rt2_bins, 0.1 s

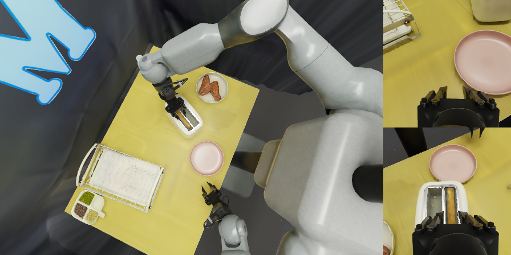R 477 -45 196, -42 22 -88, 46 89 1, 32. L 217 233 81, 46 -22 -86, -46 -89 -1, 35. Camera 364 87 953, 6 -14 -99, -91 -41 0

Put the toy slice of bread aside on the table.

0 128 128 127 128 128 128 165 128 128 128 128 128 128 152
